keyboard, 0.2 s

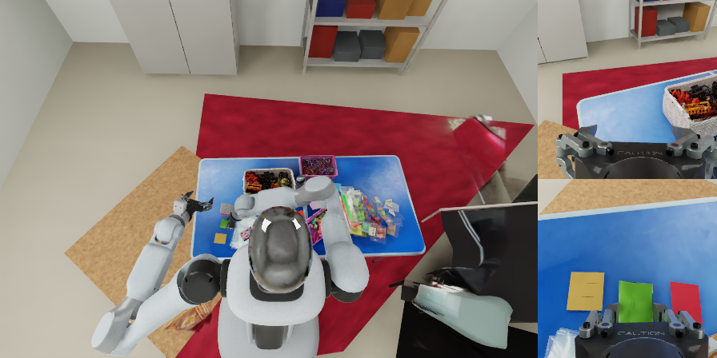R -190 1409 466, -37 93 4, 9 -1 100, 45. L -279 1190 535, 24 59 77, 95 1 -30, 101. Camera 1432, 2 89 46, 100 -2 0

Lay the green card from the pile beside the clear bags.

R> a1 f4 x11
